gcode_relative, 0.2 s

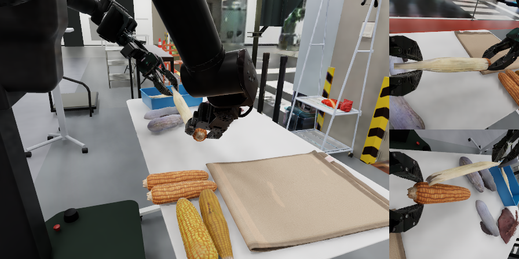R 410 -182 93, -1 74 -68, 94 -21 -25, 43. L 387 53 171, 56 -47 -68, -70 17 -69, 18. Camera 189 -874 426, 26 88 -40, 96 -28 0

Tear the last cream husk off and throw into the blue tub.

T1 G91 G1 X0.0 Y0.0 Z0.0 A0.0 B0.0 C0.0 S33.2
T2 G91 G1 X-0.1 Y-0.5 Z0.0 A0.0 B0.0 C0.0 S15.1
